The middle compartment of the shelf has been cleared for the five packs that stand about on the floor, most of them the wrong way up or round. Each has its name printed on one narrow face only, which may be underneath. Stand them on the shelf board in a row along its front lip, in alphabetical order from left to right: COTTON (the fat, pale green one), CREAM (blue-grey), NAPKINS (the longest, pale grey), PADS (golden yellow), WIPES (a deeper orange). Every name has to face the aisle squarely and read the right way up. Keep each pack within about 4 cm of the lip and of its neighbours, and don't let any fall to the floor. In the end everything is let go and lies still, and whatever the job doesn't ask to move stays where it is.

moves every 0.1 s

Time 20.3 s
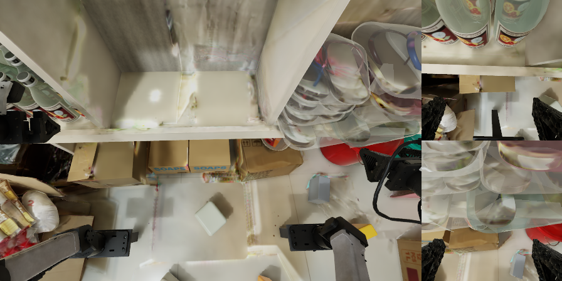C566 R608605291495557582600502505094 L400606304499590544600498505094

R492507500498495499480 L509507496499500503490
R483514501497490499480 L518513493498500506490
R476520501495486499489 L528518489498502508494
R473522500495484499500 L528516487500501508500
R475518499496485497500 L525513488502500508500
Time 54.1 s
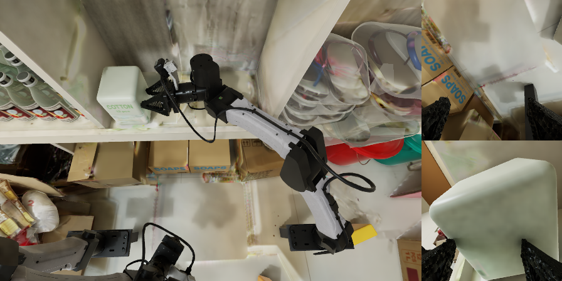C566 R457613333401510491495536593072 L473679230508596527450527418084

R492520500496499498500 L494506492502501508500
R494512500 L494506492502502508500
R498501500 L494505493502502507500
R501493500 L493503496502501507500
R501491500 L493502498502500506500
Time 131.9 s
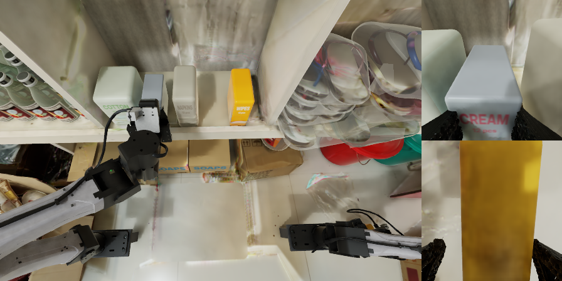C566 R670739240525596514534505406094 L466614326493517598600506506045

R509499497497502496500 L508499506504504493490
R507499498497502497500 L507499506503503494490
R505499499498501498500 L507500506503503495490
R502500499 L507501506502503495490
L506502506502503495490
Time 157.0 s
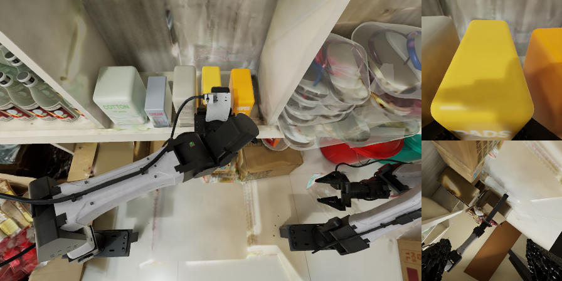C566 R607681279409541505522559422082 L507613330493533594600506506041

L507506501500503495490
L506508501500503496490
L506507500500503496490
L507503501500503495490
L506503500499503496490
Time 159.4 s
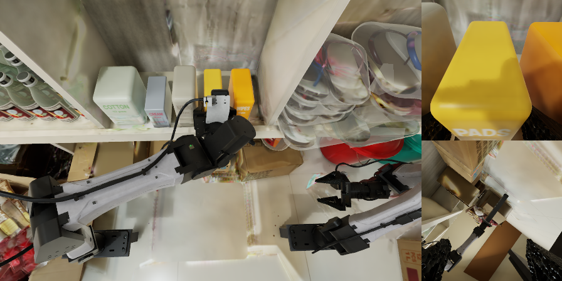C566 R607681279409541505522559422082 L508616330497533594600501503066

hold
hold
hold
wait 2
L498499491
L496496483499498501500
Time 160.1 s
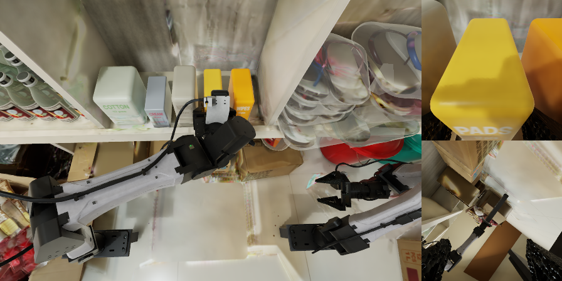C566 R607681279409541505522559422082 L508616330496533594600503503066

L495493475
L494489469500497501500
L493484464502496501500
L490481462503495501500
L488480459503496501500
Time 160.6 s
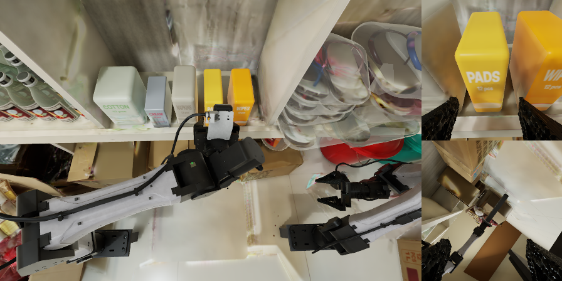C566 R607681279409541505522559422082 L509614316498536593600504501066

L487482461503496501500
L486484466503497502500
L487487476504497502500
L486491481503498502500
L486493484503499502500
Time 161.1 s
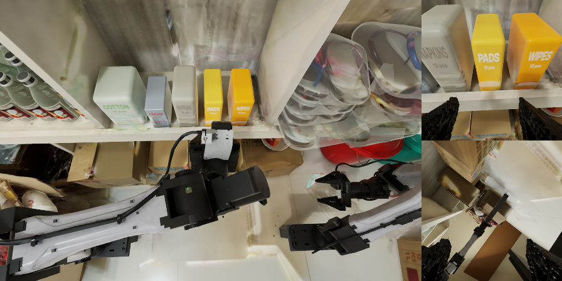C566 R607681279409541505522559422082 L508609304500537593600503499066

L487495485503500502500
L488499487503500503500
L489503489503499504500
L491505491503499505500
L491505491503499505500
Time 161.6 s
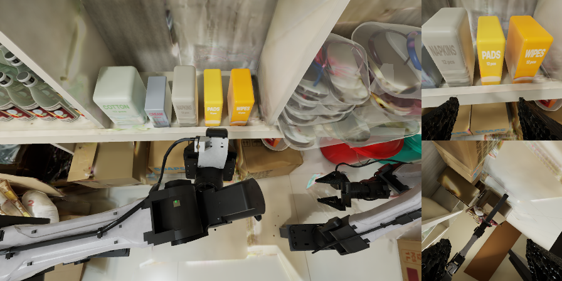C566 R607681279409541505522559422082 L506607299504537593600501495066

L490504491503500504500
L490502492503499504500
L491502495503499503500
L494502498503498503500
L494504499503498504500
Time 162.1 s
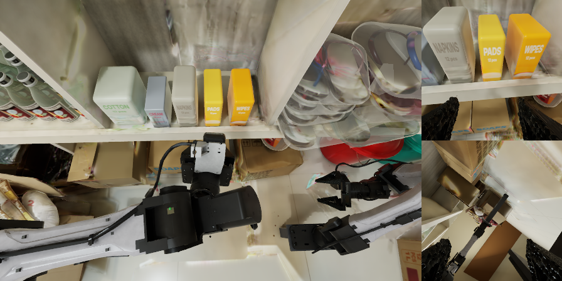C566 R607681279409541505522559422082 L505607296505537593600502494066

L494504500503498504500
L494504500503498504500
L495504500503498504500
L496503500503498503500
L497501500503498502500
L498501500
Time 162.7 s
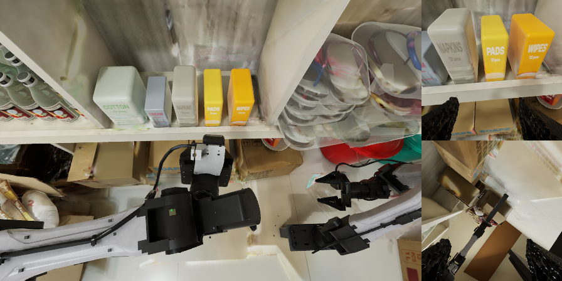C566 R607681279409541505522559422082 L504607296503535594600504495066

hold
hold
L500502500
L501503500
L501503500
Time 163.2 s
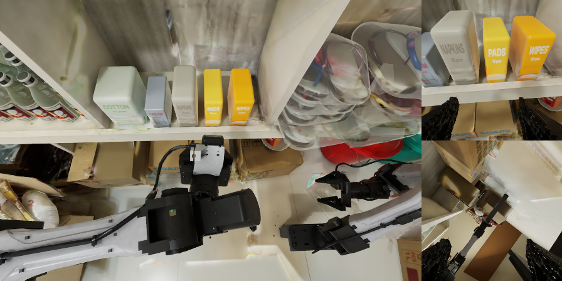C566 R607681279409541505522559422082 L504607296502534594600504496066

L501502500
L501502500
hold
hold
hold
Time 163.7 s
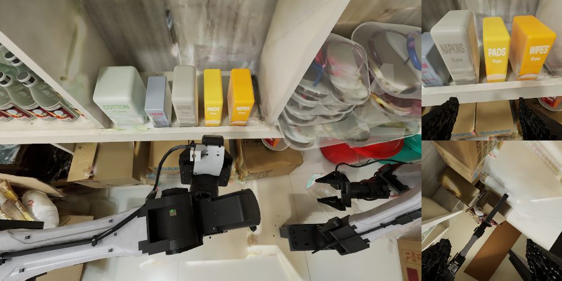C566 R607681279409541505522559422082 L504607296502534594600504496066

hold
hold
hold
hold
hold
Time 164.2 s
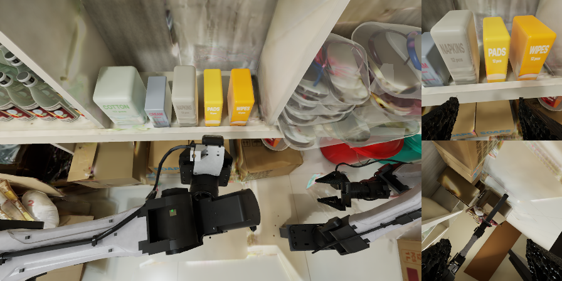C566 R607681279409541505522559422082 L504607296502534594600504496066

done
